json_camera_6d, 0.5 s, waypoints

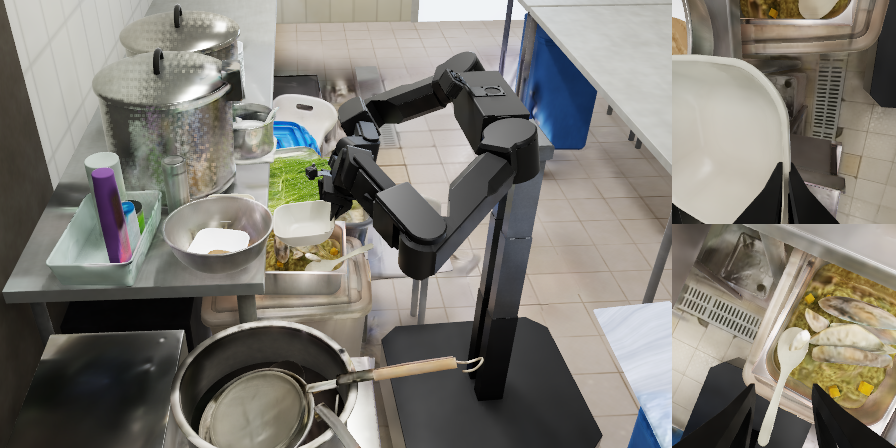R -24 -45 1941, -36 88 30, -47 -45 76, 39. L -7 -19 1719, -30 74 60, 95 21 22, 3. Camera 1164, 0 -83 -56
{"right": {"position": [-0.024, -0.045, 1.941], "rotation": [-0.803, -0.132, -0.582, -0.473, -0.453, 0.755], "gripper": 0.039}, "left": {"position": [-0.007, -0.019, 1.719], "rotation": [-0.036, -0.639, 0.768, 0.952, 0.211, 0.221], "gripper": 0.003}}

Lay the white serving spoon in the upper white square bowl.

{"right": {"position": [0.053, 0.031, 2.013], "rotation": [-0.894, -0.323, -0.311, -0.166, -0.406, 0.899], "gripper": 0.040}, "left": {"position": [-0.172, -0.051, 1.764], "rotation": [0.142, -0.619, 0.772, 0.960, 0.277, 0.045], "gripper": 0.000}}
